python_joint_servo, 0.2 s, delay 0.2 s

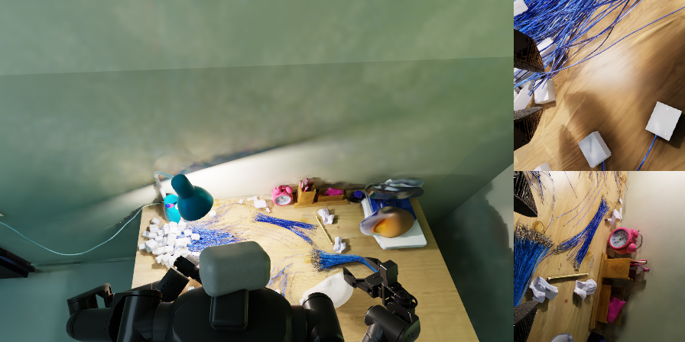R joints 32 -9 -59 -139 -2 44 78, 271 -437 221, 74 34 -58, 40 -92 -2, 92. L joints -9 56 -60 -135 -79 39 -89, 285 217 54, 27 15 -95, -82 55 -14, 40. Camera -106 -42 1388, 56 -1 -83, 1 -100 3
right.servo_j([0.552, -0.150, -1.027, -2.417, -0.042, 0.761, 1.367])
right.gripper.move(0.092)
left.servo_j([-0.162, 0.978, -1.049, -2.361, -1.378, 0.676, -1.554])
left.gripper.move(0.040)

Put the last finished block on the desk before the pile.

left.servo_j([-0.165, 0.905, -1.034, -2.318, -1.431, 0.764, -1.620])
left.gripper.move(0.041)
